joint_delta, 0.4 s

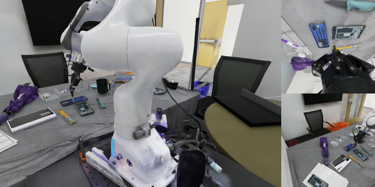R joints -46 36 43 -117 -2 142 -92, 594 27 115, 1 39 -92, -99 10 4, 18. Camera -315 224 433, 72 -58 -38, -63 -78 0

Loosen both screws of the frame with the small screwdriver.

R504474491479514519498482
